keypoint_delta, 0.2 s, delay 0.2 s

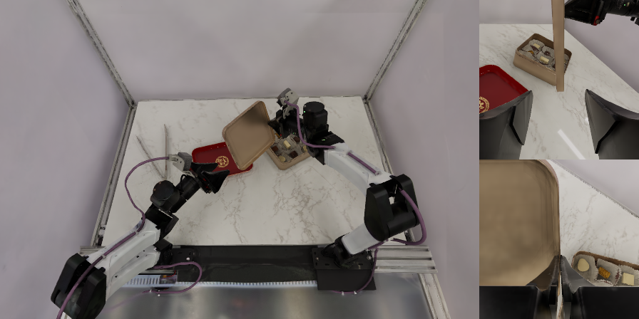R 87 730 581, -69 26 68, 70 0 71, 2. L -91 747 408, 67 -9 73, 65 -40 -64, 60. Camera 974, -3 86 51, 100 3 0

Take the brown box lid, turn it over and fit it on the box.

R500500500503500503497500497 L526470539510511490506516497
